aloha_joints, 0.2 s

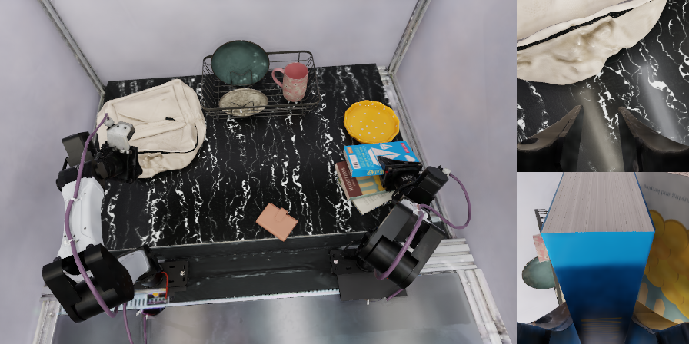R joints -45 64 11 22 -37 66, 272 -398 91, 91 -7 -40, -41 -7 -91, 25. L joints 19 64 49 -36 26 30, 281 343 150, 68 -24 -70, -35 -94 -1, 33. Camera -188 -5 932, 48 -1 -88, -7 -100 -2
[0.326, 1.113, 0.847, -0.635, 0.461, 0.527, 0.37, -0.793, 1.111, 0.190, 0.391, -0.639, 1.145, 0.28]

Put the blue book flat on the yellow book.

[0.325, 1.118, 0.844, -0.640, 0.468, 0.523, 0.38, -0.794, 1.047, 0.198, 0.167, -0.665, 1.096, 0.46]
